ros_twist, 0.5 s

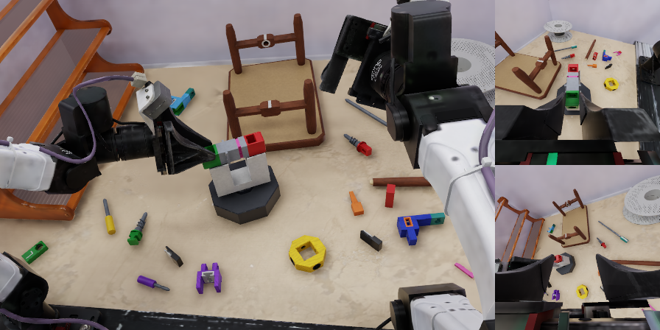R 306 -214 276, 90 28 -32, 12 -89 -44, 88. L 281 40 158, 38 -91 -19, -92 -39 0, 28. Camera -250 -196 701, 65 21 -73, 14 -98 -16

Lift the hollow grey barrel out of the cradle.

right_twist: {linear: {x: 0.000, y: 0.000, z: 0.000}, angular: {x: 0.00, y: 0.00, z: 0.00}}
right_gripper: {position: 0.088}
left_twist: {linear: {x: 0.002, y: 0.000, z: -0.003}, angular: {x: 0.00, y: 0.00, z: -0.02}}
left_gripper: {position: 0.014}
